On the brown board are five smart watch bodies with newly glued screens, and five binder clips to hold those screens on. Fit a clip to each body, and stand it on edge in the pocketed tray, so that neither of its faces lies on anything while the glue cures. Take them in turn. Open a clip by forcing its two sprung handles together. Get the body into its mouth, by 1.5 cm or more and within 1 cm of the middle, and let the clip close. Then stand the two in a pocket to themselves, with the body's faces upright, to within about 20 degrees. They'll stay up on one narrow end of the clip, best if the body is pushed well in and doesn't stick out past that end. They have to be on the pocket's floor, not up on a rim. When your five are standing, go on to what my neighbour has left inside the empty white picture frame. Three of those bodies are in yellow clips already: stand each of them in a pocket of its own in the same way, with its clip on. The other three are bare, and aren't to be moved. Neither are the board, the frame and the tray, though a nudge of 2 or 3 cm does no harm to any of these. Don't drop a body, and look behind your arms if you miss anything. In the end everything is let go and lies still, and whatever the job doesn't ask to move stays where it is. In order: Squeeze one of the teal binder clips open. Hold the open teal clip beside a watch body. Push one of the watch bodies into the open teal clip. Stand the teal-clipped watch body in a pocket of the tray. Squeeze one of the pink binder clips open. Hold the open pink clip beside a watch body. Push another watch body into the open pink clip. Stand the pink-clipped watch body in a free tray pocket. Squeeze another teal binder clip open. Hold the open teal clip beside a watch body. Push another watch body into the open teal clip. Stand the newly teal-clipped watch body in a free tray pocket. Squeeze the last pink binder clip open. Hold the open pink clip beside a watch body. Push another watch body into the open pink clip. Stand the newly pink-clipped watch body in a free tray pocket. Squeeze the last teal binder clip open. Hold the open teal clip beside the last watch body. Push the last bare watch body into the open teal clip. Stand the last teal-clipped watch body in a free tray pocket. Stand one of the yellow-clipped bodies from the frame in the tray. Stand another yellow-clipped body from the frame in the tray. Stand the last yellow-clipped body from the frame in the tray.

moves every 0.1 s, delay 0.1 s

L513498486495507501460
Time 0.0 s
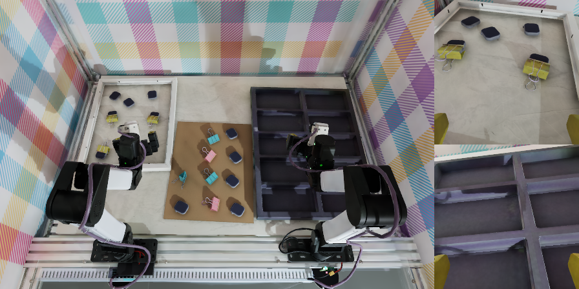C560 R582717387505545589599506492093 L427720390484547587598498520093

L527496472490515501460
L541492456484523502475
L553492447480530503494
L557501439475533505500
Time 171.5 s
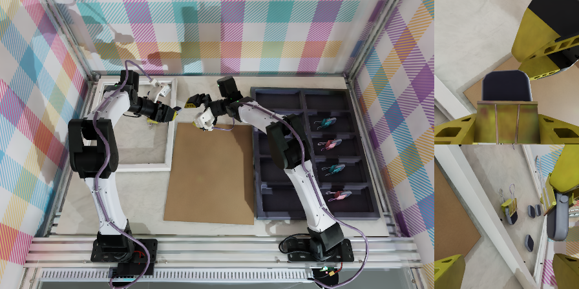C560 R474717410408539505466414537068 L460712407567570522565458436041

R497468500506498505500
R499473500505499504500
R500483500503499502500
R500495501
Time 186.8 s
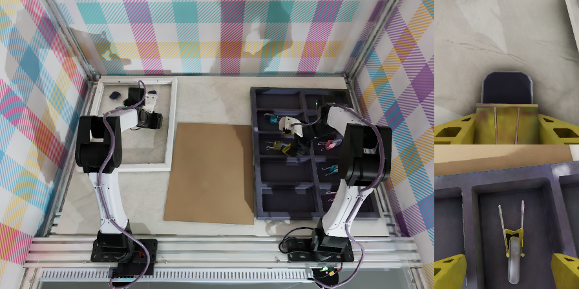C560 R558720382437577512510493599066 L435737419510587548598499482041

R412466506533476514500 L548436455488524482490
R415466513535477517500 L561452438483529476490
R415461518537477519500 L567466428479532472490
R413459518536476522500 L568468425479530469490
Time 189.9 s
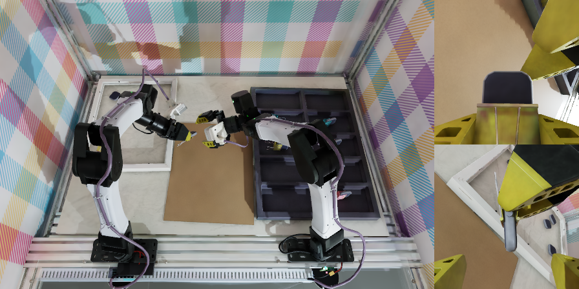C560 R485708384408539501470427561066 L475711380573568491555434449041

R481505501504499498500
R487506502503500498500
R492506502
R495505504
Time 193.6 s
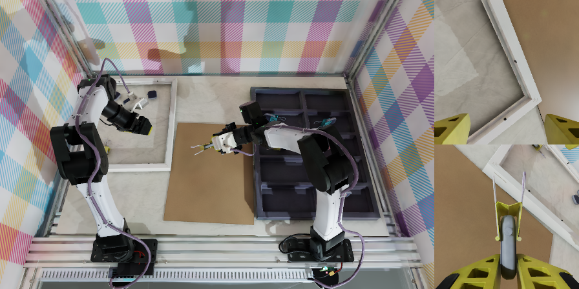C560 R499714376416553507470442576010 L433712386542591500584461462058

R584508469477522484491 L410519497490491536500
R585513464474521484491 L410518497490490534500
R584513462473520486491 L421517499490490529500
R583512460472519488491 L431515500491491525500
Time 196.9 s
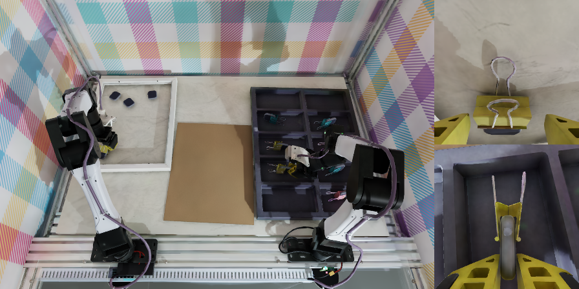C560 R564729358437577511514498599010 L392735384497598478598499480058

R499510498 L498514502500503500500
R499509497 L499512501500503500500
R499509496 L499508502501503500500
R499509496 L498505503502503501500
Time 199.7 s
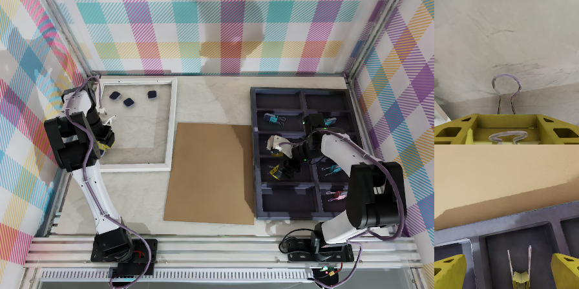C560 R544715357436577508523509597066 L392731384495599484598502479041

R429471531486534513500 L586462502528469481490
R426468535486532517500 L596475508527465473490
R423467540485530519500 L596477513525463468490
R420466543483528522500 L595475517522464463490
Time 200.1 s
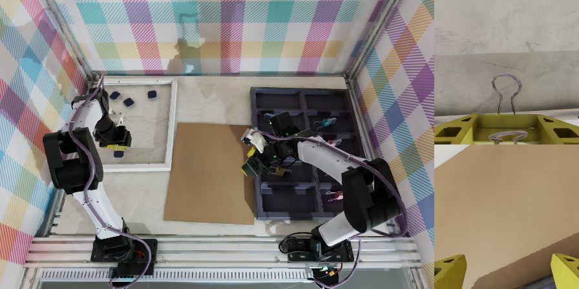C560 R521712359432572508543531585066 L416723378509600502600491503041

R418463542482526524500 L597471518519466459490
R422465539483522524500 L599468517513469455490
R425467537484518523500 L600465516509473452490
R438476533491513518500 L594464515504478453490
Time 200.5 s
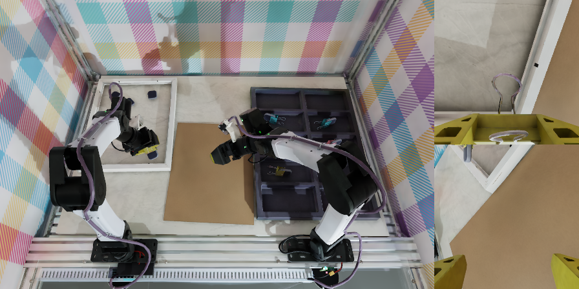C560 R497710366423563509553556564066 L445721377537591518587460529041

R448483528497508514500 L588463513500482454490
R467482522502505510500 L561464515502488465490
R480479521505504508500 L537467514504492476490
R488476521507504507500 L519470513505496484490
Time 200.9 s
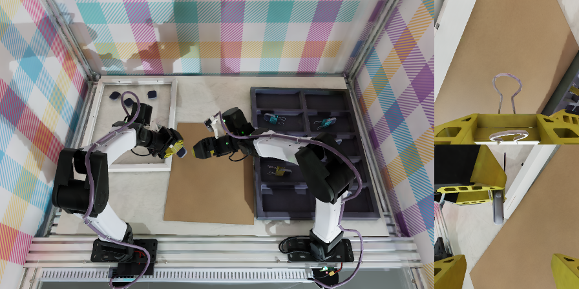C560 R484712369419558507552567553066 L468719377560577522564437545041

R490476521508503507500 L512475509506498489490
R491477520509502506500 L511477507506500491490
R492478519509502505500 L510478507507500492490
R493482517507502504500 L508480505506501493490
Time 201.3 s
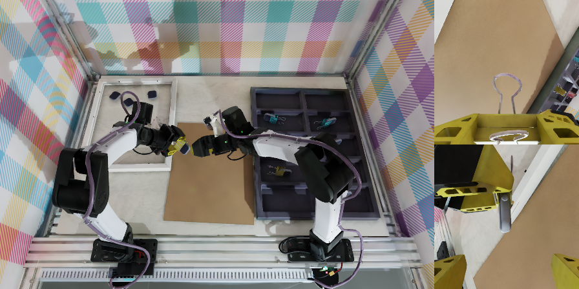C560 R483709370417555509551568553066 L470716379564573525558433547041

R497490512505502502500 L505484504505501495490
R500498507 L503492502503501497490
R502503503 L502498500
R501503501
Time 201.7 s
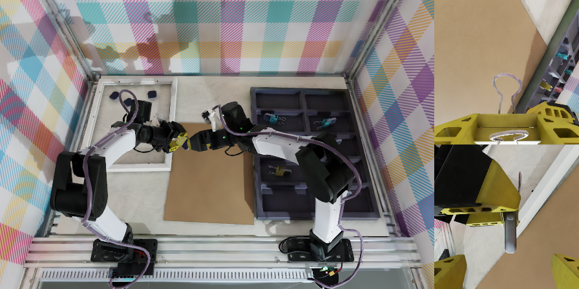C560 R481705373415552513549567556066 L472712380568568528554428543041

R501502500 L499502499
L499501499
hold
R496502501500499502500
R491503502501499504500
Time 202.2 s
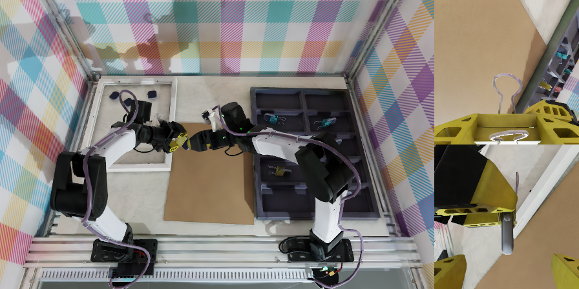C560 R481705374416552513550566556066 L472712380568567528554428543041

R488506502500499505500
R486507501499499504500
R486505500499499504500
R484503498499498503500
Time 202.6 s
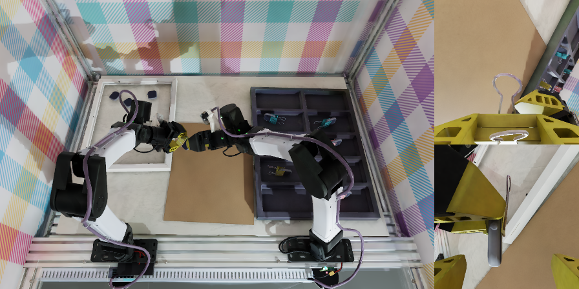C560 R479709376415551514549567556066 L472712380569567528554428543041

R486497496500498503500
R489494496500498503500
R493493496
R494494497
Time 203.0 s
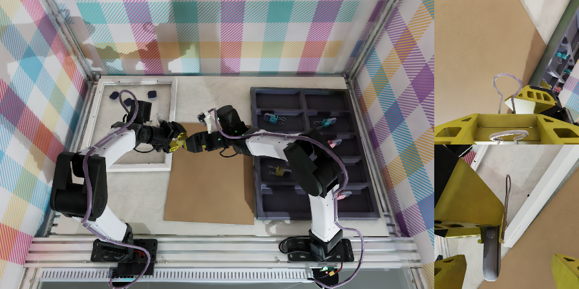C560 R477711376414550513548567556066 L472712380569567528554428543041

R495495497
R495496496
R496496496
R497498496
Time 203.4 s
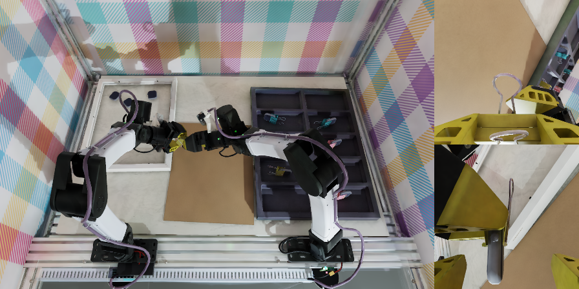C560 R476710376414549513547568556066 L472712380569567528554428543041

R498498497
R499498499
R499499499
hold
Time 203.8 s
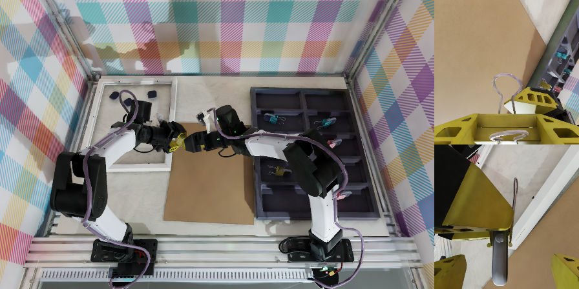C560 R476709375414548513547568556066 L472712380569567528554428543041

hold
hold
hold
R500501500500500499460
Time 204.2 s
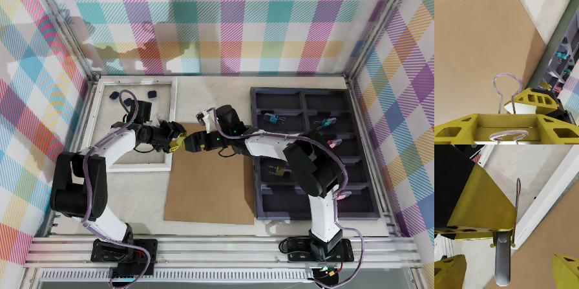C560 R475709375413548512546569556066 L472712380569567528554428543041

R500501500500500499460
R501501500500500499460
R501502499500500499479
R501503499500500499492
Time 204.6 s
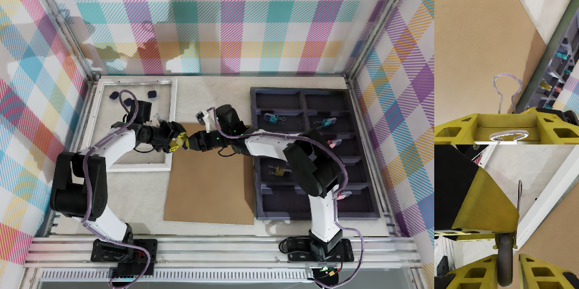C560 R475708375413548512545569557012 L472712380568568528554428543041

R502503500
R502503500
R502503500
R502503500 L500501500500500500533
R502503500 L500501500500500500533
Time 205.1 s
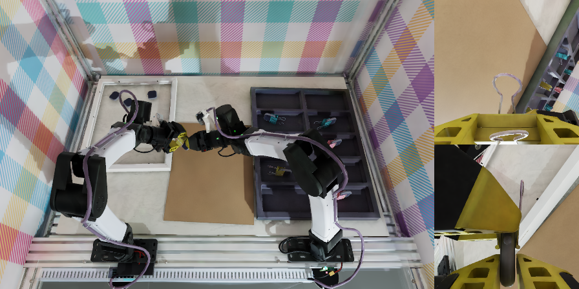C560 R475708375413547512545569557010 L472712380568568528554428543047

R502503500 L500501500500500500520
R501502500
hold
hold
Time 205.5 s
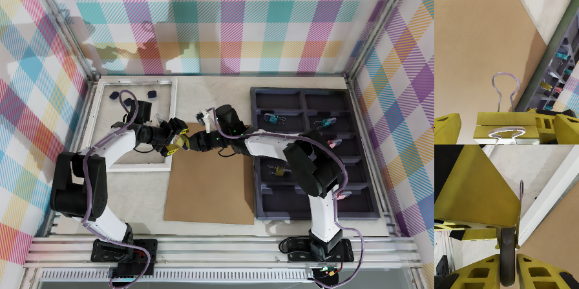C560 R475709375413548512546568557010 L472712380568568528554428543073

L489489495
L479479490
L470470484505504506500
L468466480510509510500
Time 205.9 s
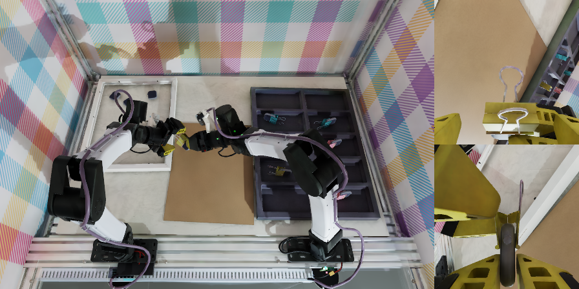C560 R475709375413548513546568557010 L467709379567568530554428544073

R528509487510495489491 L478474480519517521500
R555517475521491478491 L485485482527523530500
R578515462525486472491 L488495485531526538500
R585496461528482474491 L487503485532527542500
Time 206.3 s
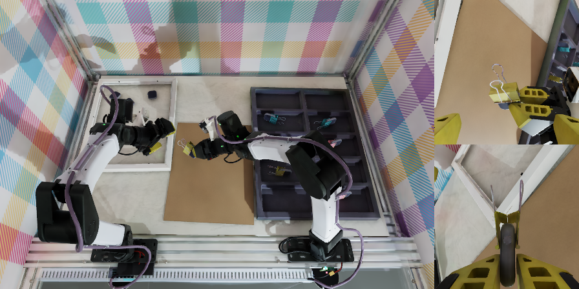C560 R484717368420559511551557564010 L460700374558573537571433520073

R585485466527478479491 L484508486531526545500
R586489463524475480491 L482506489531525547500
R587499456519472481491 L483502495530523544500
R587505450515470482491 L484498500528520540500
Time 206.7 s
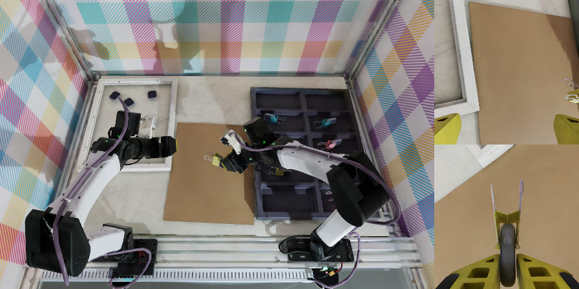C560 R509713357432572514546527585010 L457702366539580546592466480073

R586505447513467486491 L486496507520512528500
R583502443511464490491 L490495511514506518500
R579500443509463496491 L493494514509502509500
R574499442508463500491 L496495512507501505500
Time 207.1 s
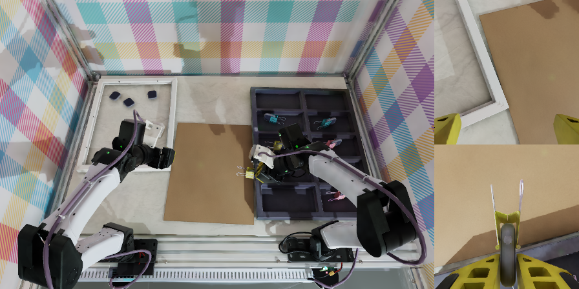C560 R537715347442581510525505597010 L454702364527580554593494463073

R567499450504473504491 L499495510506500503500
R560498457501482507491 L499495510505500502500
R532495465499487509491 L500496508504499501500
R506494470497489509491 L501497506
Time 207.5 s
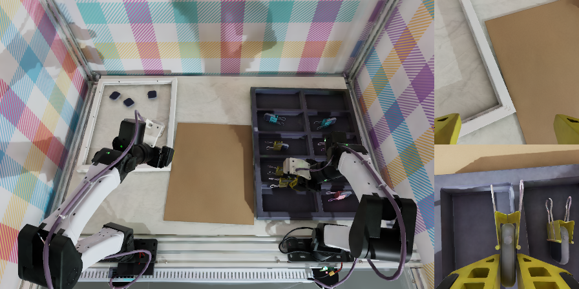C560 R563716340445583509509496599010 L453701366524579557592499462073

R489492475496490509491 L501499503
R488491480495495508491
R488491482494498508491
R489491483493500508491 L501502500
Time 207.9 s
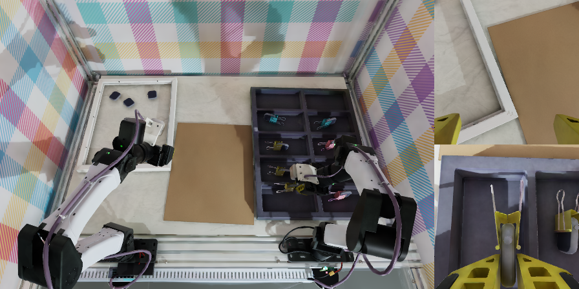C560 R565717337443582506500493600010 L453701367524577559593500462073

R490492485493501507491 L500502500
R493494488494501505491
R496496491495501503491
R498498494497501501491
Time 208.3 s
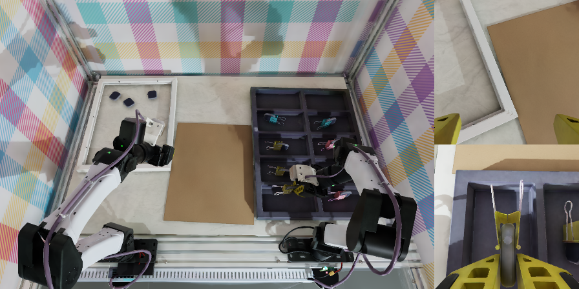C560 R563715334438579502500497600010 L453701367524578558593500462073

R500499497
hold
hold
hold
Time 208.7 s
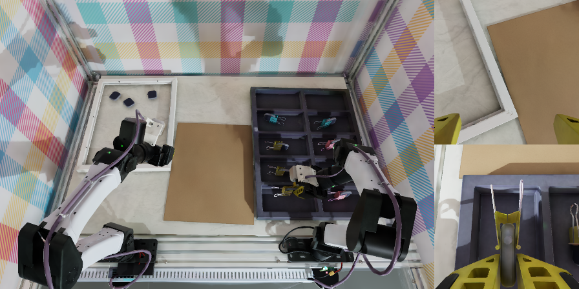C560 R562714333437578500500500600010 L453701367524578558593500462073

hold
hold
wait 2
R500515505503501499491
R499530509506501498491
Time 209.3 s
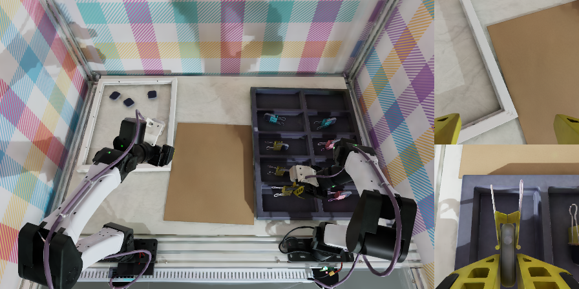C560 R562715333437578501500499600010 L453701367524578558593500462073

R499539506504501499491
R498539506503500499491
R500530509
R500523510504500499491
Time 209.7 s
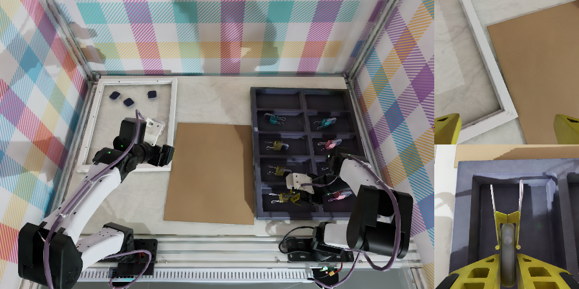C560 R561725331438578500501501600010 L453701367524578558593500462073

R501516510504500500491
R500515507502499500491
R500512505
R500508505
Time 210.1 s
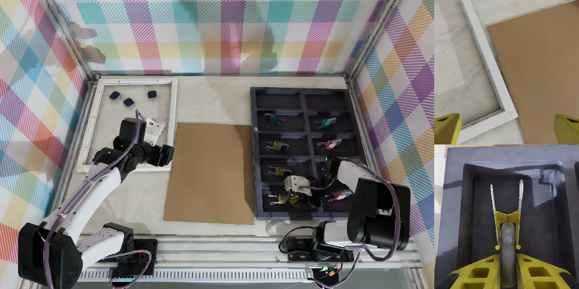C560 R561729331438578501501500600010 L453701367524578558593500462073

R500506505
R499505504
R499505504
R499505503
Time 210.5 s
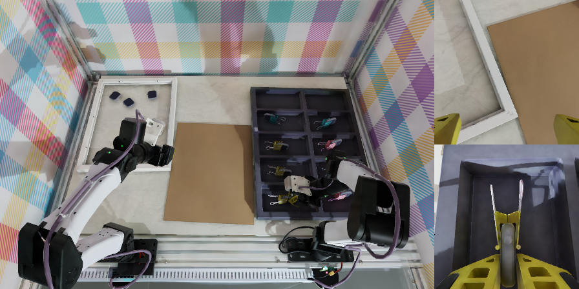C560 R561730332438578501501500600010 L453701367524578558593500462073

R499504503
R499503502
R500503502
R500502502
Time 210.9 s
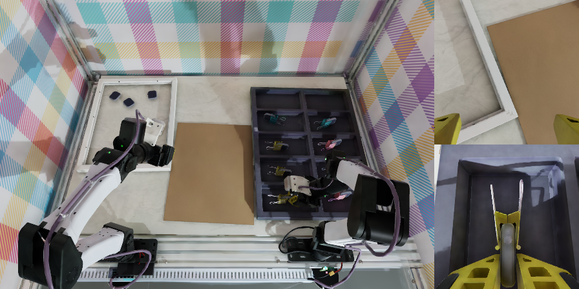C560 R561730332438578501501500600010 L453701367524578558593500462073

R500502502
R500502502
R500502502
R500502502
R500502502
R500502502
R500502502
R500502502501500500540
R500502502501500500540
R500502501500500500534
R500501499499500500508
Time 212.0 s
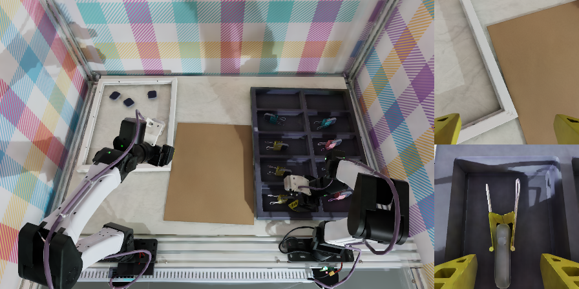C560 R561731333437578502501498600050 L453701367524578558593500462073

R500501497
R500501495
R500501495
R500501495
R503488495
R506474495
R509458495
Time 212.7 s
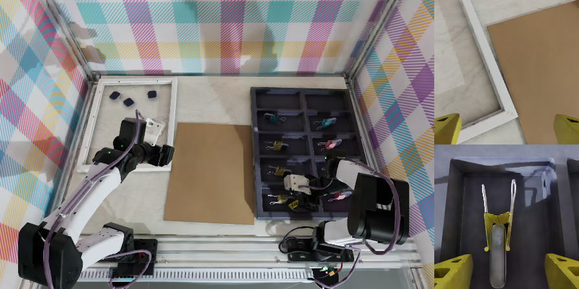C560 R561730333437578502501498600055 L453701367524578558593500462073

R512445498500500499500
R513435497503500497500
R513431491503499497500
R511438486502499497500
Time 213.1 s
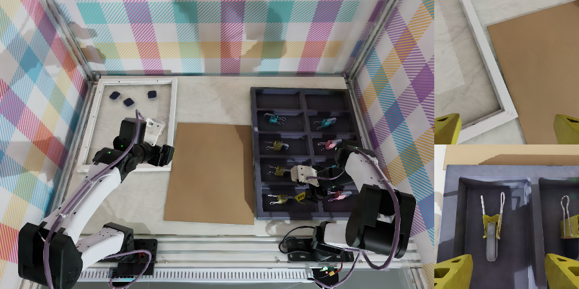C560 R564715336437578507502493600055 L453701367524578558593500462073

R510448484500499497500
R505468482497499497500
R503481484496499497500
R503489486497499497500
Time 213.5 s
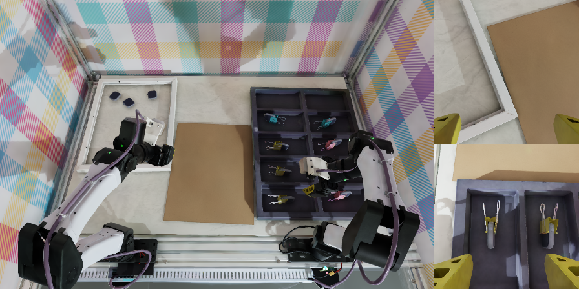C560 R566702336438578509502489599055 L453701367524578558593500462073

R504490490499499497500
R505491492500499496500
R505491493500500496500
R504492495500500497500
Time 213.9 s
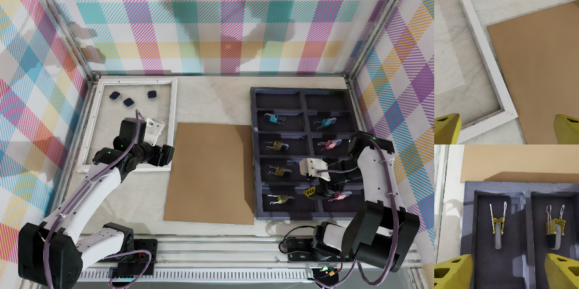C560 R566701334438578507501491600055 L453701367524578558593500462073

R502495496
R501498497
hold
hold
